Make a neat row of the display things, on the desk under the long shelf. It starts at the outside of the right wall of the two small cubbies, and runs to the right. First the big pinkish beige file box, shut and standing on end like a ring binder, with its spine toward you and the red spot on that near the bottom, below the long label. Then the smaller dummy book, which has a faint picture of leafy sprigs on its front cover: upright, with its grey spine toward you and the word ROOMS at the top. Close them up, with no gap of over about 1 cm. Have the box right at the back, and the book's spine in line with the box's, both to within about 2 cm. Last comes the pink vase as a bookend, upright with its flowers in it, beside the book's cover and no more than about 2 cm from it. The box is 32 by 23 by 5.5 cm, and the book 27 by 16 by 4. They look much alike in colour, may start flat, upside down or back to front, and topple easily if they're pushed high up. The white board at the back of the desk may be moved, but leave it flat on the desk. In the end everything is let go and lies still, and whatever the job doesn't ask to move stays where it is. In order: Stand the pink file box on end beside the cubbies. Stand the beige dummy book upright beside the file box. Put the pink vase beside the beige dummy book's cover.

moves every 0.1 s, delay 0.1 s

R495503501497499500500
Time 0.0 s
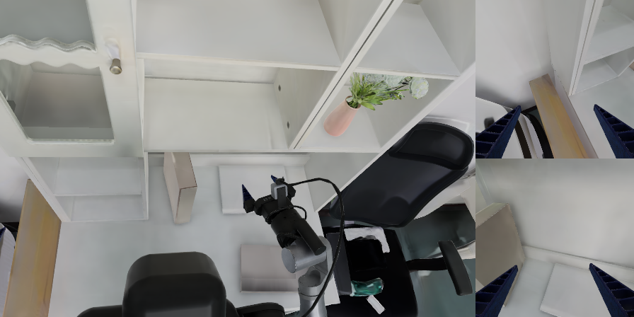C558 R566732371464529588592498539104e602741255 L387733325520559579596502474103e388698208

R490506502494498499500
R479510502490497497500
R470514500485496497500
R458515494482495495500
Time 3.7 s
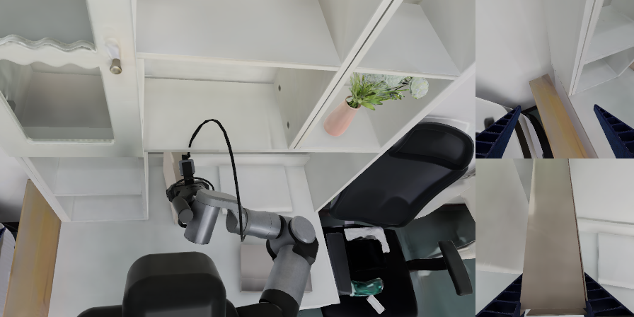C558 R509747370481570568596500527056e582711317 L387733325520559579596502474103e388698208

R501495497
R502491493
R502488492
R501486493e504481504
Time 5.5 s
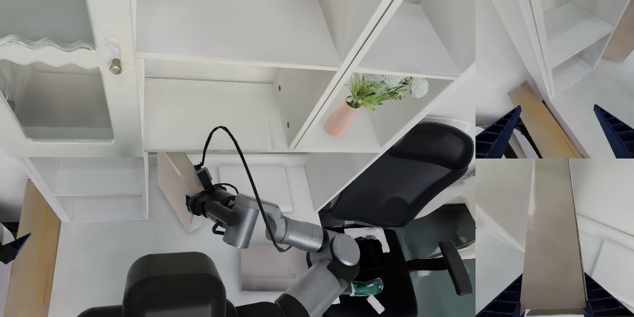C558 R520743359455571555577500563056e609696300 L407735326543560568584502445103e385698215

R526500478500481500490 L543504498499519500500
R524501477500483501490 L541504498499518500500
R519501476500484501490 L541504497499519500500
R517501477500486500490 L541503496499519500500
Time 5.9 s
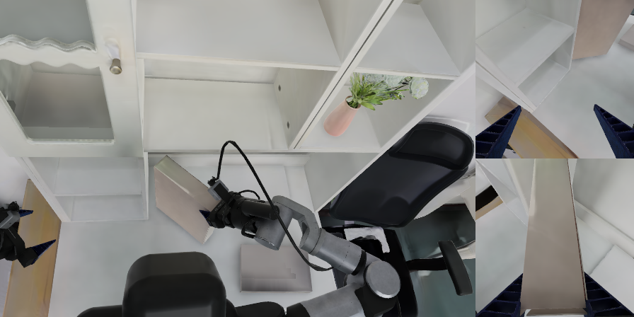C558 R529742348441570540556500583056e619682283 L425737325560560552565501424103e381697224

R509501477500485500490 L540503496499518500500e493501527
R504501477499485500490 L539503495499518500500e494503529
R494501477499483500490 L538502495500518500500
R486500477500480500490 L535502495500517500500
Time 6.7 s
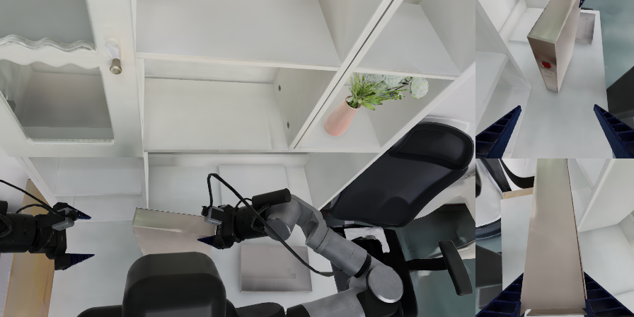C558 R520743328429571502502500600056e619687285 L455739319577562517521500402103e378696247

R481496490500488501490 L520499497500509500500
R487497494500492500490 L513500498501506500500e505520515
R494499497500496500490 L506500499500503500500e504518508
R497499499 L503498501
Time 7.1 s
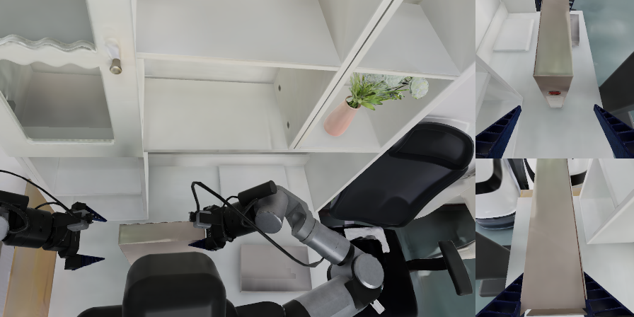C558 R514742325430571492489500599056e615695292 L461739318579561509511500401103e379702254

hold
hold
hold
R504497504502501500490 L501501499498499499500
R509494507505501499490 L501502498495498498500
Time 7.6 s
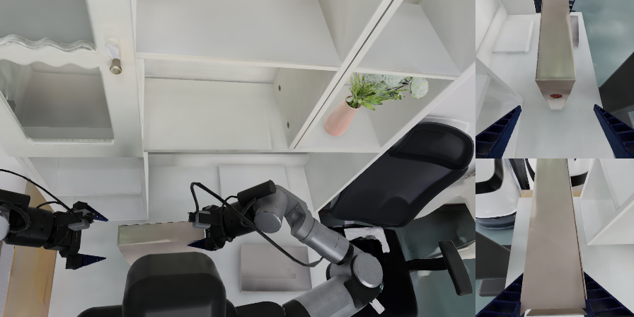C558 R515741325430571494489499599056e616693291 L461739319579561509512499401103e380704255

R518489513509502496490 L503503497490497496500
R523485518513503495490 L505505497486496494500e506519508
R528484525517504494490 L506506497482494492500e507523509
R531486528518505493490 L506506497480494491500
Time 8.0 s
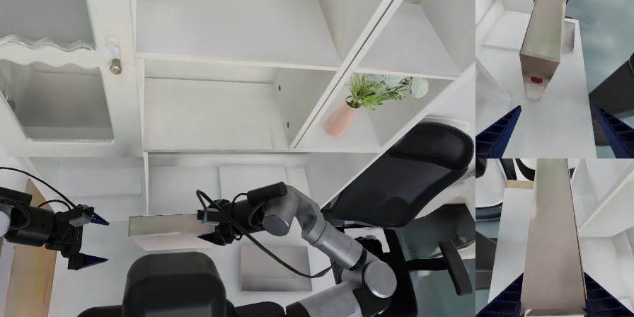C558 R524736333435575510493481598056e619683284 L463741317583555502518477404103e381708257

R528490529518505494490 L505507497480494491500
R525495528518504495490 L505508497479494491500
R523502527517503496490e504494482 L505509497478494491500
R523510527516503496490e513544491 L505508498479494491500
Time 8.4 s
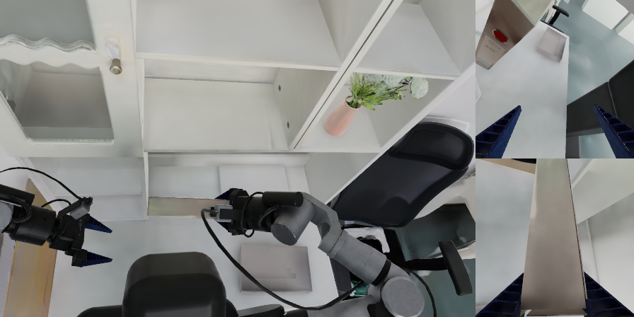C558 R534733345441574532496458590056e619667274 L465744315590543494520447418103e384715259

R521514528520501499490e523585486 L505508498479495491500
R523518530524500501490e525606478 L506509499479495491500
R523525517523496503490e525625463 L506509500479494491500
R523529504522493505490e526610454 L505509499478495491500
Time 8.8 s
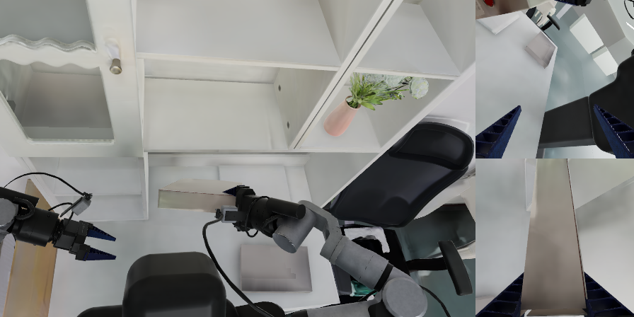C558 R540737352442567546496442581056e620665270 L468747315595528491517422440103e387720261

R520529488519494503490e524575450 L504509499478495491500
R517521487515496502490e518547461 L503506500488497495500
R508514488510497502490e515544468 L500502500497499499500
R501508491505498502490e512539477
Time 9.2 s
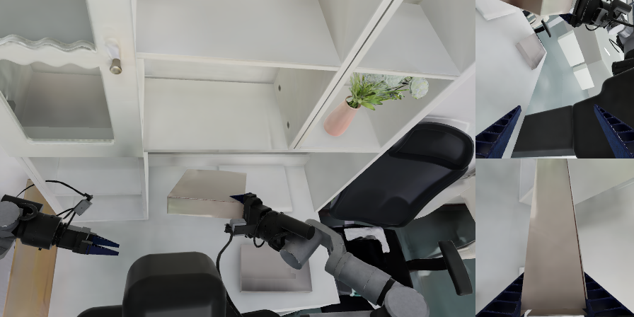C558 R546744350439559553493429570056e622668265 L469749315598519490513411457103e389724262

R499502496e509532486 Le502504499
R499498501e508529488 Le502504499
Re508528488
Re508528488
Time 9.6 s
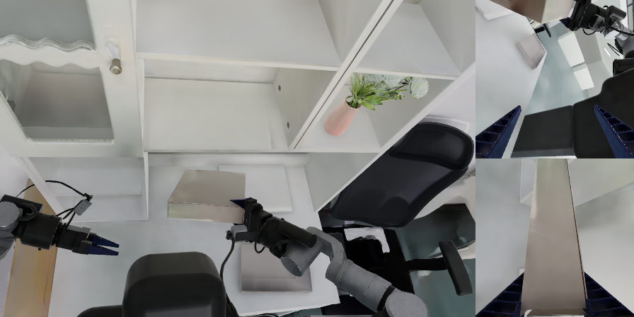C558 R546745349438558553493429570056e623670263 L469749315598519490513411457103e389725261

Re508528488
Re508528488
Re508528488
Re508528488
Re508528488
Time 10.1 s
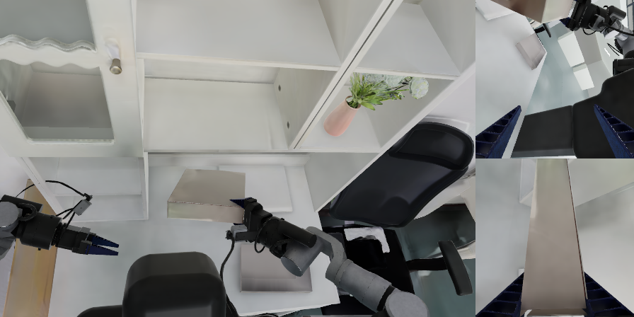C558 R546744349438558553493428569056e622670263 L469749315598519490513411457103e390726261

R499501501502500500490 L501502500496499498500
R499503503503499500490 L502503500493498497500
R500508497504496501490 L502505500489498495500
R502509493506495502490 L503505500487497494500
R508509482505492502490 L503507501485497494500
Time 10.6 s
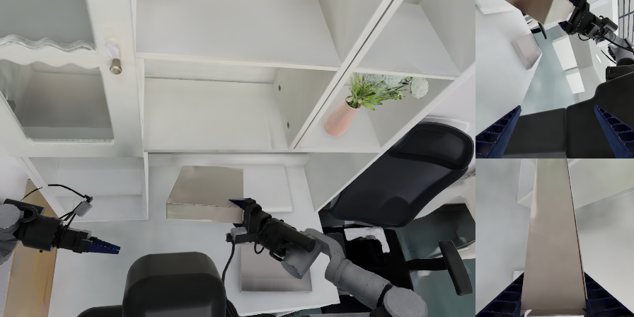C558 R545746349435553554490423563056e622668264 L470750314599511491508405471103e391728261

R511507474505490503490 L503507501485497494500
R514505463505486504490e495484492 L503507502486497494500
R518506460502486504490 L502506502486497494500
R514504475500491503490 L501505501490497496500
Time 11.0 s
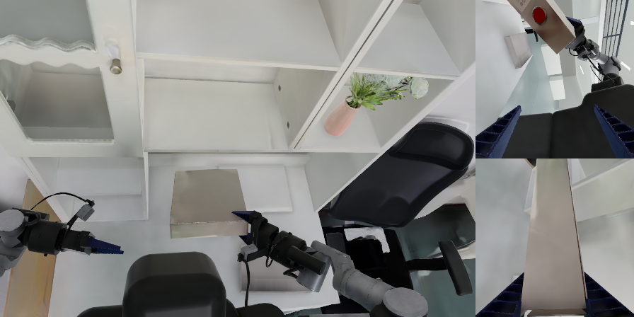C558 R550747337423544546485417554056e621665262 L471752315600500494500400492103e394732261

R514501477499490503490 L501505502490497496500
R515496470498485505490 L502506504487497494500
R515495470497484505490 L503507505485497494500
R511494474497484505490 L503507506485497494500
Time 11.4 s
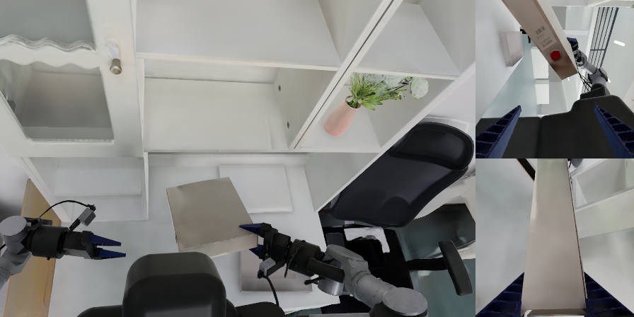C558 R555745327413539530480416551056e620664262 L472754317600492499492401509103e397735261

R501491476498484506490 L502507507485497494500
R495491479499485505490 L502507507485497494500
R495495486498490503490 L501504505491498496500
R493496491499492503490 L501503504494499497500
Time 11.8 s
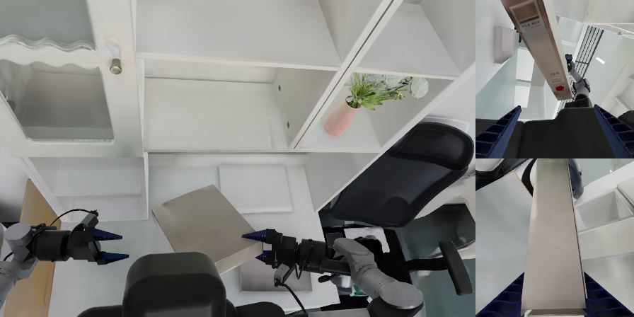C558 R554740320406532513477415547056e621666265 L473756319599485505484405527103e400738262

R491495492499492504490 L501503504493499497500
R490495491499492504490 L502503504493499497500
R493497492499493502490 L501502504494499498500
R496499493499495501490 L501501503496499499500
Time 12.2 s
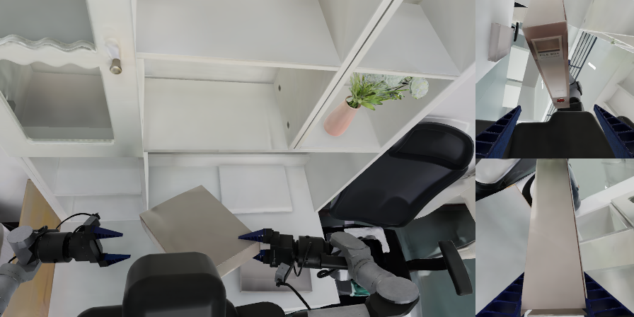C558 R551738318404527504477413543056e621668268 L473757320598481508480409536103e402740262

R496499495499496501490 L501501502498499499500
R496499495498496501490 L501502502497499499500
R496499494498496501490 L500502502497500499500
R496500494499496501490 L500502502497499499500
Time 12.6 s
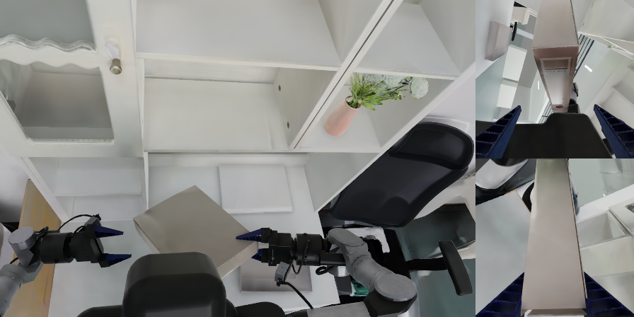C558 R549736318403525500478412542056e621669270 L473758321598480510478411539103e402741262

R496500494499496501490 L501501502497499498500
R496499494498496501490 L501502502
R498501495498497500490 L501502501
R500502495
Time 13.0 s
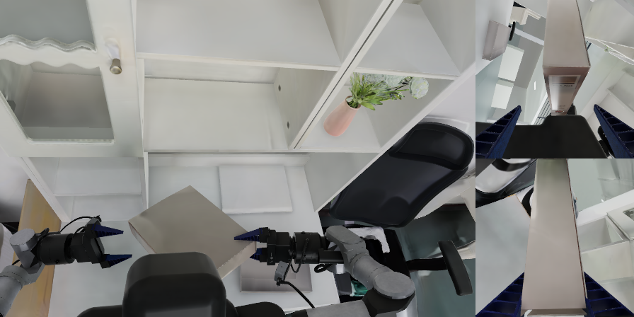C558 R548735317403523497478411540056e621670271 L473758322597479511476412541103e403741262

R500502495
R500502495
R500502496
R501503496
R500501497
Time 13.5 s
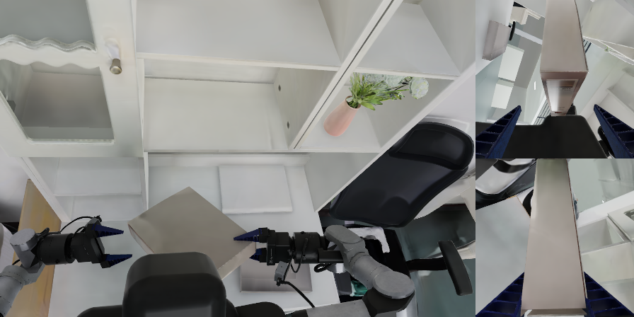C558 R548736316403523496477412541056e621670271 L473758322597479511476412541103e403741262

R500501498
hold
hold
hold
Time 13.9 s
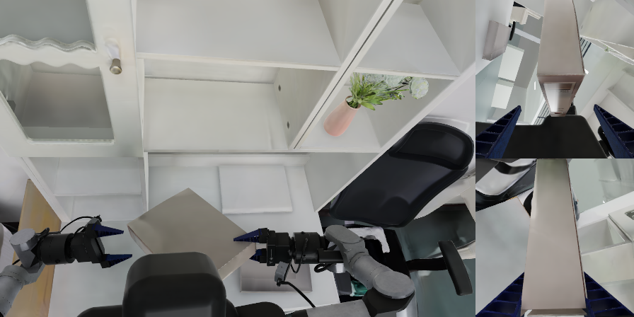C558 R548736316403523496477412541056e621670271 L473758322597479511476412541103e404741262

L507498501
L515496503
L523494503
L525493503
L517495501
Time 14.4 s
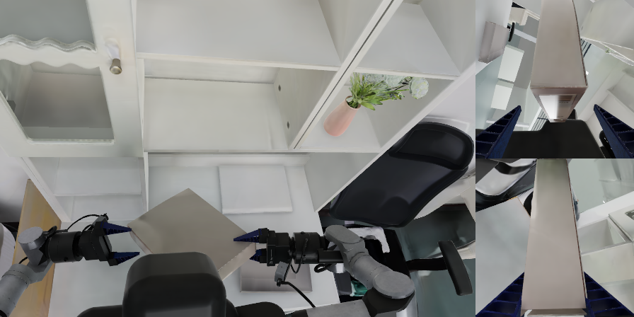C558 R548736316403523496477412541056e621670271 L481756324597479511476412541103e405742262

L514496501
L515496503
L515495502
L512496501
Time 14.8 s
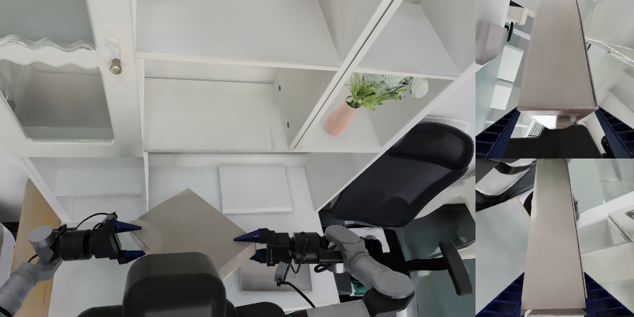C558 R548736316403523496477412541056e621670271 L487755325597479511476412541103e406743263

L507498500
L506498500
L506498501501501500500
L506498501
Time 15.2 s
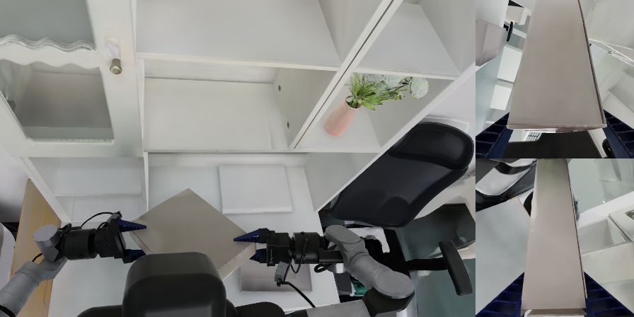C558 R548736316403523496477412541056e621670271 L490754325597479511476412541103e407743263

L505499501
L505500500
L505499500
L505498500
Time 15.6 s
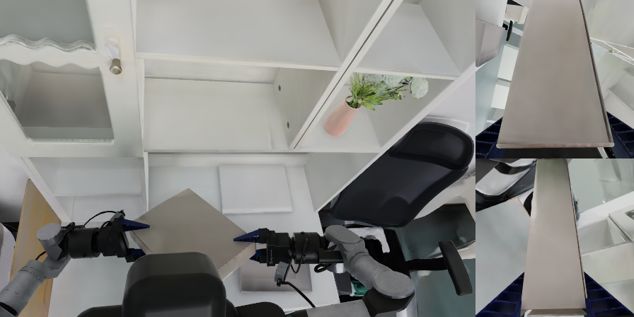C558 R548736316403523496477412541056e621670271 L492754325597478510476412541103e408744264

L503499500
L502499500500500500460
L501500500500500500460
L500500499500500500460
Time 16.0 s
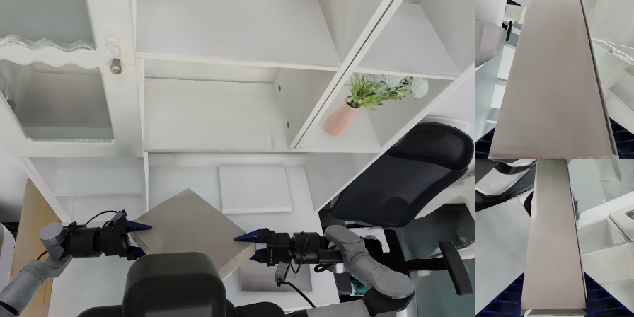C558 R548736316403523496477412541056e621670271 L493753326597478510476412541071e408744264

L500500499500500500460
L500499500500500500460
L500499500500500500460
L500499500500500500460
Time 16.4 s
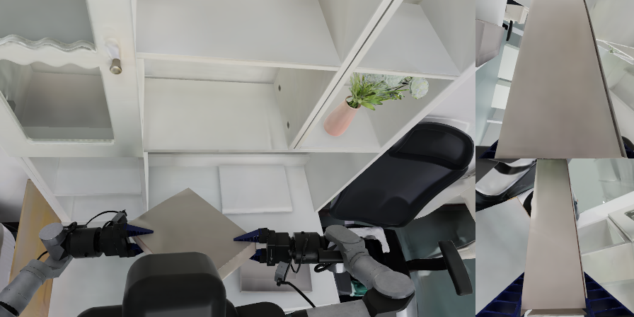C558 R548736316403523496477412541056e621670271 L493754326597479510476412541056e408744264

L500499500500500500460
hold
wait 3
R500501500500500500540
R500501500500500500540
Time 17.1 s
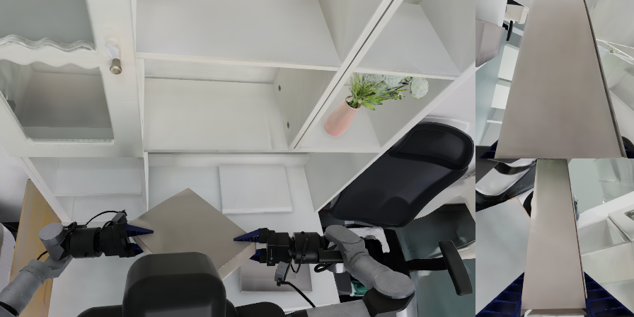C558 R548736316403523495477412541062e621670271 L493753325597479510477412541056e408744264

R500500501500501500534
R500500501500501500514
hold
hold
